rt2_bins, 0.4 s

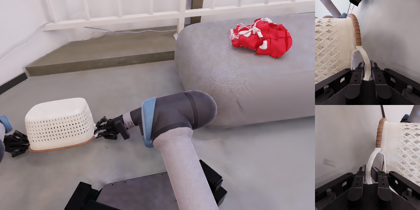R 710 176 49, 2 93 -37, 36 34 87, 11. L 709 471 45, 0 -93 -36, -38 33 -86, 12. Camera -55 41 965, 69 -14 -71, -20 -98 0

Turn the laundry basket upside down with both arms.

0 128 129 128 128 128 128 191 128 128 128 128 126 128 255
